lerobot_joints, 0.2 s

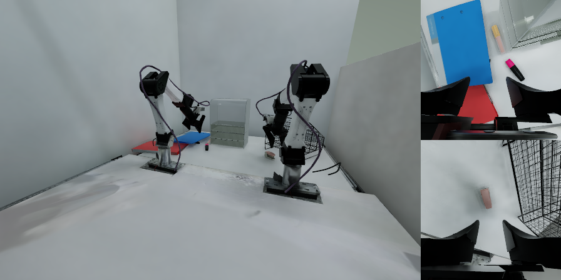R joints 10 75 45 -32 -3 -21, 271 -241 101, 43 15 -89, 55 -82 13, 57. L joints 5 75 44 -13 8 15, 342 293 126, 70 -13 -71, -27 -96 -8, 90. Camera -700 -224 399, 89 34 -29, 36 -93 0
{"right_j1.pos": 10.4, "right_j2.pos": 74.8, "right_j3.pos": 44.7, "right_j4.pos": -31.9, "right_j5.pos": -2.7, "right_j6.pos": -20.7, "right_grip.pos": 64, "left_j1.pos": 5.0, "left_j2.pos": 75.2, "left_j3.pos": 43.5, "left_j4.pos": -13.1, "left_j5.pos": 7.8, "left_j6.pos": 15.2, "left_grip.pos": 100}

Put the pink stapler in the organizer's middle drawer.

{"right_j1.pos": 12.5, "right_j2.pos": 78.2, "right_j3.pos": 49.0, "right_j4.pos": -36.0, "right_j5.pos": -1.6, "right_j6.pos": -23.3, "right_grip.pos": 57, "left_j1.pos": 5.0, "left_j2.pos": 75.2, "left_j3.pos": 43.5, "left_j4.pos": -13.1, "left_j5.pos": 7.8, "left_j6.pos": 15.2, "left_grip.pos": 100}
